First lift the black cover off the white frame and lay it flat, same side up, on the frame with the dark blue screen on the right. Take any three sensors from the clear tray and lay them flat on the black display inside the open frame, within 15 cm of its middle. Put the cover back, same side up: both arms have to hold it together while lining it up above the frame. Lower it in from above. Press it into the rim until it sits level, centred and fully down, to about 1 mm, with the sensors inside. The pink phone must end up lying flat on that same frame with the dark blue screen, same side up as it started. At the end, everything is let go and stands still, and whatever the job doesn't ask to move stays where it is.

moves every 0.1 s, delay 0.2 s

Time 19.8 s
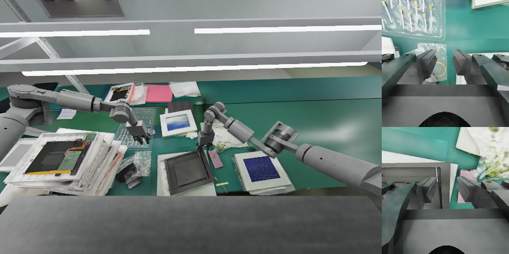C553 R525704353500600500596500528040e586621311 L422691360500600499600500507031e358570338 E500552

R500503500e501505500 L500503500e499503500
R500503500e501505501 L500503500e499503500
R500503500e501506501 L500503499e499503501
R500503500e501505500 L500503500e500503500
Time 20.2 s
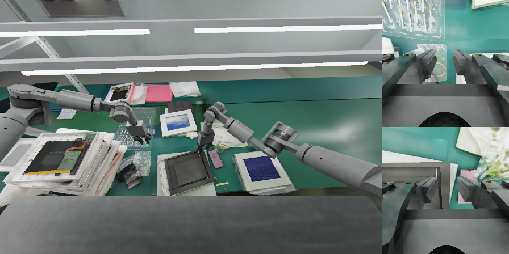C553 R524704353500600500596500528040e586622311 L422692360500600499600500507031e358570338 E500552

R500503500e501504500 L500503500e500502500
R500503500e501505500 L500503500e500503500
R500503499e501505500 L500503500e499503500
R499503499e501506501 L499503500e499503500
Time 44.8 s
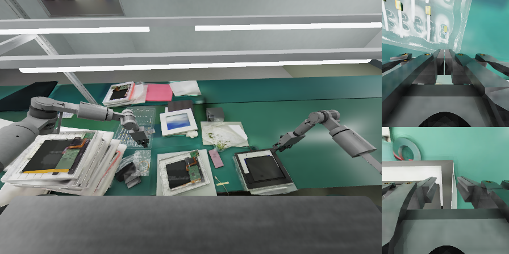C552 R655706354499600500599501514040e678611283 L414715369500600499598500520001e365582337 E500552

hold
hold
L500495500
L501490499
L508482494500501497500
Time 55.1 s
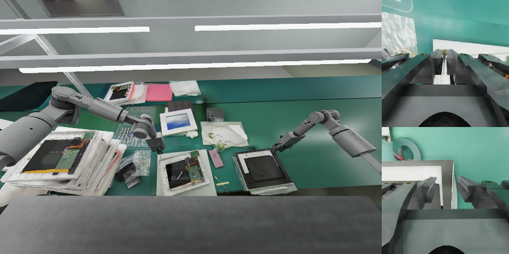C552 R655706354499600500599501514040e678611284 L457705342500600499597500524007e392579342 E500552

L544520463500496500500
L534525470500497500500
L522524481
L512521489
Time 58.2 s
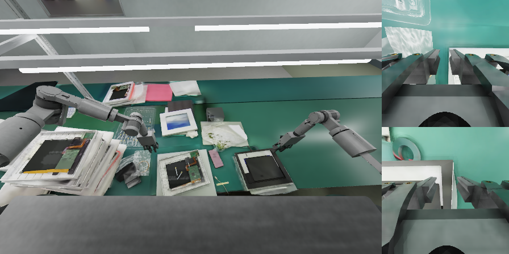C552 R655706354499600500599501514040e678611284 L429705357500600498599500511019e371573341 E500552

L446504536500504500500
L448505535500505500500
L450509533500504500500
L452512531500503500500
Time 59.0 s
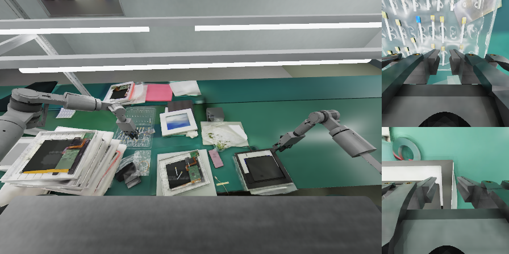C552 R655706354499600500599501514040e678611284 L389712385500600500600500497019e358575337 E500552

L500505501
hold
hold
hold
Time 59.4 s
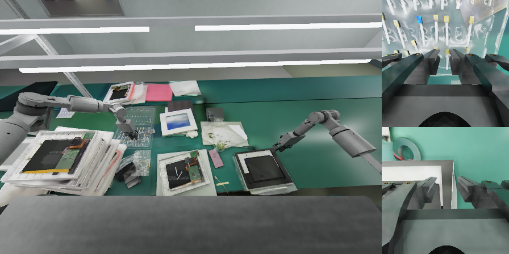C552 R655706354499600500599501514040e678611283 L388714385500600500600500497019e359577336 E500552

L496500501
L491500502
L478501507
L468501510
L466501509
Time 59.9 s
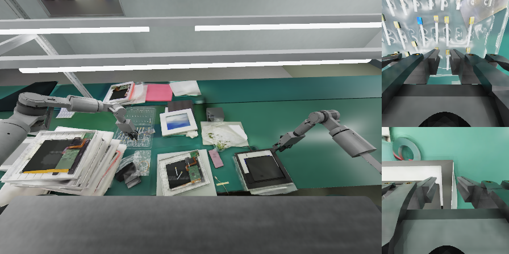C552 R655706354499600500599501514040e678611283 L383715388501600500600499496019e358578336 E500552

L467501509
L480501505
L491500502
L497500501
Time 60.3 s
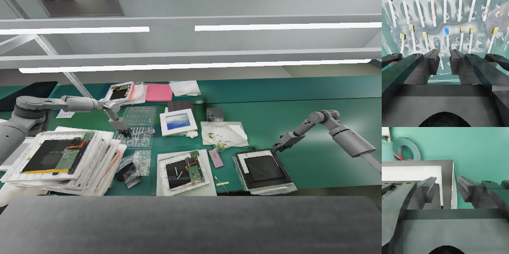C552 R655706354499600500599501514040e678611283 L371714391500600500600500497019e357579334 E500552

hold
hold
hold
L499501499500498500500
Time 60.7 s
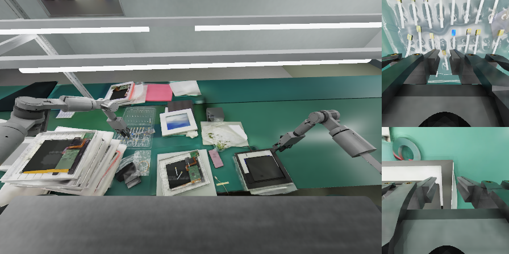C552 R655706354499600500599501514040e678611283 L371714391500600500600500498019e356580334 E500552

L499501499500496500500
L500502498500491500500
L500503497500486500500
L499509497500487500500
L499514497500490500500
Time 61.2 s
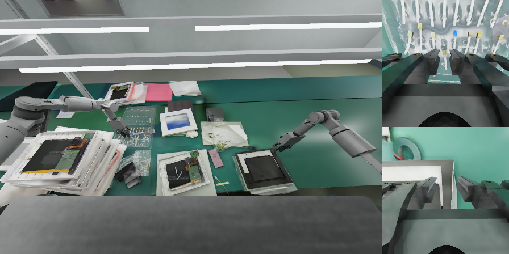C552 R655706354499600500599501514040e678611283 L371715390501600500599499513019e357581334 E500552

L499515498500494500500
L501514499
L500509499
L500505499
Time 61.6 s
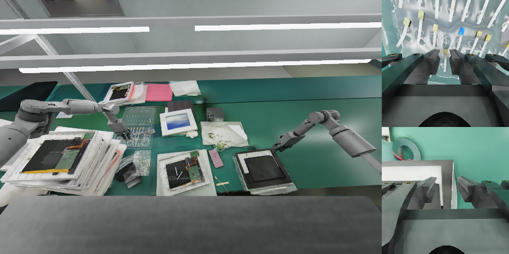C552 R655706354499600500599501514040e678611283 L370721389500600500598500520019e358584333 E500552

L500502500500500500487
L501501500500500500487
L500501500500500500492
hold
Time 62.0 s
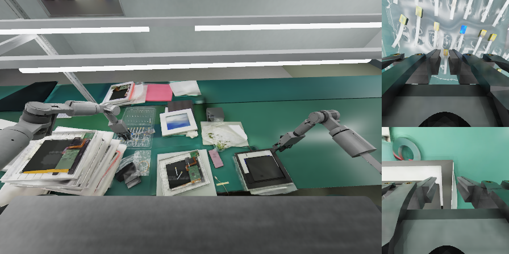C552 R655706354499600500599501514040e678611283 L370722389501600500598499520006e359585333 E500552

hold
hold
L500500500500500500506
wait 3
L501495500
L501489499
L509477494
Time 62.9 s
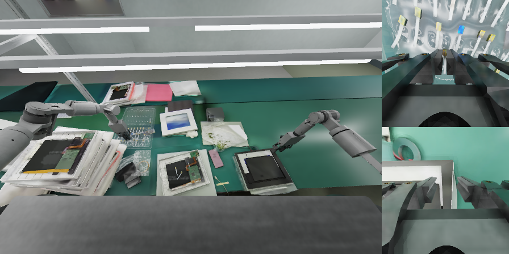C552 R655706354499600500599501514040e678611283 L371721389500600500598500520006e358583333 E500552

L519469488
L534469480501500500500
L546473471501499500500
L553480466500500500500
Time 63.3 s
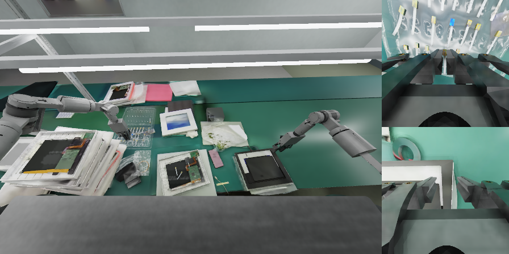C552 R655706354499600500599501514040e678611284 L381710380500600499597500523006e353574334 E500552

L553487467
L554492466500499500500
L557494464
L556497464501500500500
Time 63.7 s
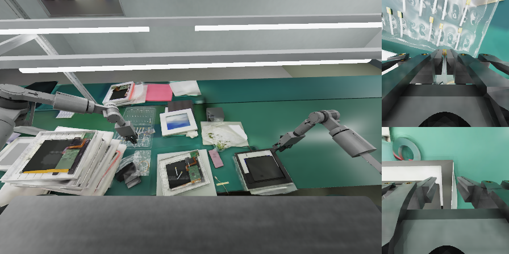C552 R655706354499600500599501514040e678611284 L405704365500600499597500526006e356569337 E500552

L556499463
L556501463500500500500
L556502463
L558504462500500500500
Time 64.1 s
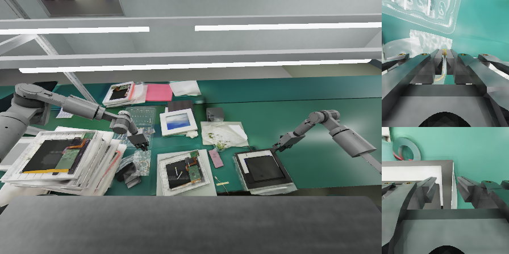C552 R655706354499600500599501514040e678611284 L429704350500600500596500527006e369573341 E500552

L558506462500499500500
L556511462
L557514461500500500500
L547519468
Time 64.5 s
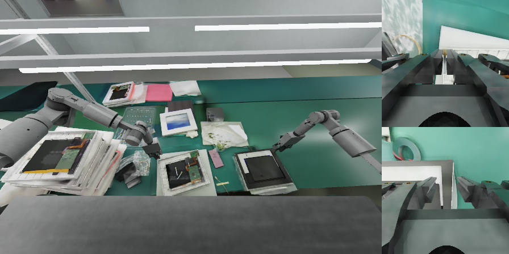C552 R655706354499600500599501514040e678611284 L451706335500600499596500529006e386580342 E500552

L538523474500500500500
L523522483
L512520490
L505514495
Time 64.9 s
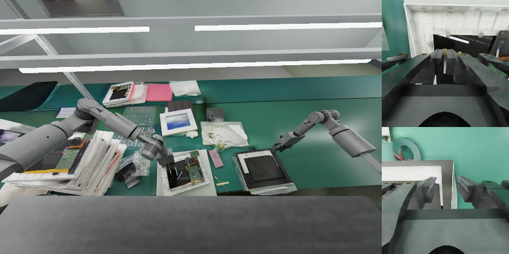C552 R655706354499600500599501514040e678611284 L467714325500600500596500530006e402588339 E500552

L502509498
L501503500500500500515
L500501500500500500515
L500500500500500500511
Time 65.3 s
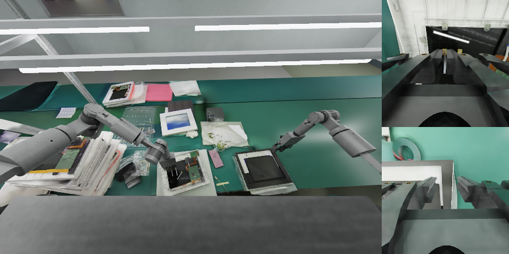C552 R655706354499600500599501514040e678611284 L468718324500600500595500530009e405591337 E500552

hold
hold
hold
hold
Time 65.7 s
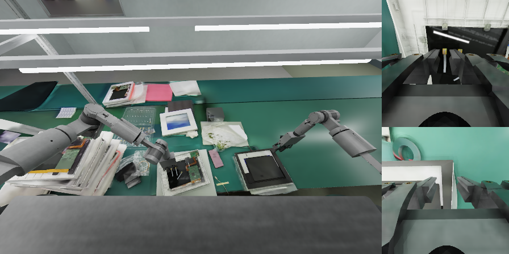C552 R655706354499600500599501514040e677612284 L468719324500600500595500530019e405591338 E500552

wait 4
R500503501 L500497500
R500506501500499499500 L500493500
R500515501 L497481496
R500522502 L493471493
R500519501 L485467484500500499509
R500515500 L477466476500500500509
R500508500 L477478478500500500512
